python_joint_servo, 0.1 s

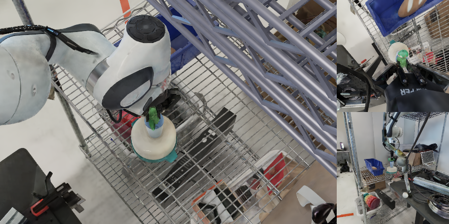R joints 26 30 -15 -108 11 137 119, 622 131 164, 0 0 -100, 91 -41 0, 24. Camera 357 -274 1140, 28 35 -89, 79 -61 0
arm.servo_j([0.451, 0.525, -0.259, -1.893, 0.186, 2.391, 2.078])
arm.gripper.move(0.024)

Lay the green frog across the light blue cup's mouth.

arm.servo_j([0.451, 0.533, -0.260, -1.882, 0.184, 2.388, 2.080])
arm.gripper.move(0.000)
